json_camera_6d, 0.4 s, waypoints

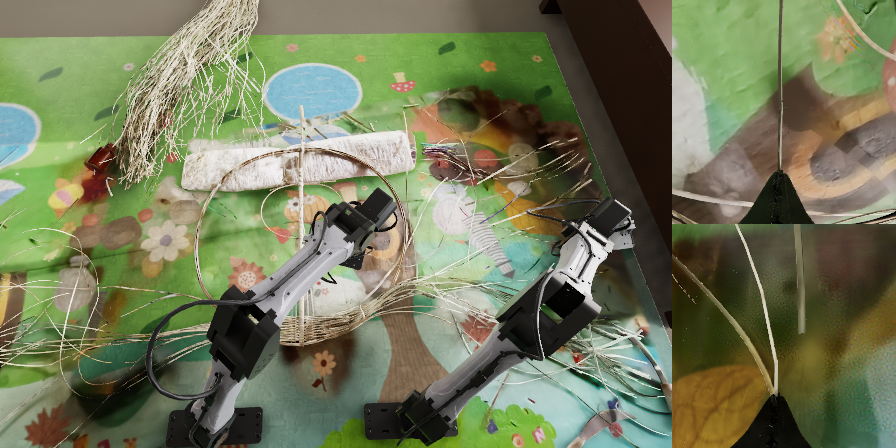R 631 43 942, 56 6 83, 11 98 -14, 0. L 33 59 869, 0 20 98, 24 -95 20, 1. Camera 917, 1 -43 -90
{"right": {"position": [0.631, 0.043, 0.942], "rotation": [0.821, -0.175, -0.543, 0.114, 0.983, -0.143], "gripper": 0.000}, "left": {"position": [0.033, 0.059, 0.869], "rotation": [-0.970, -0.238, 0.051, 0.243, -0.950, 0.198], "gripper": 0.001}}

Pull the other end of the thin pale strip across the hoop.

{"right": {"position": [0.591, 0.034, 0.924], "rotation": [0.880, -0.166, -0.445, 0.098, 0.980, -0.172], "gripper": 0.000}, "left": {"position": [-0.027, 0.059, 0.869], "rotation": [-0.993, -0.106, 0.060, 0.120, -0.939, 0.323], "gripper": 0.000}}
